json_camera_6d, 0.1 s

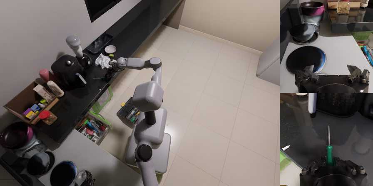R -390 -171 1548, -70 45 55, -13 -84 52, 18. L -435 614 1027, -64 -12 76, 60 -70 40, 88. Camera 1253, 0 -53 -85
{"right": {"position": [-0.390, -0.171, 1.548], "rotation": [-0.701, -0.293, -0.650, -0.129, -0.844, 0.520], "gripper": 0.018}, "left": {"position": [-0.435, 0.614, 1.027], "rotation": [-0.480, -0.709, -0.517, 0.599, -0.695, 0.397], "gripper": 0.088}}

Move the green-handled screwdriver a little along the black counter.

{"right": {"position": [-0.397, -0.174, 1.553], "rotation": [-0.703, -0.292, -0.649, -0.129, -0.845, 0.519], "gripper": 0.000}, "left": {"position": [-0.435, 0.614, 1.027], "rotation": [-0.480, -0.709, -0.517, 0.599, -0.695, 0.397], "gripper": 0.088}}
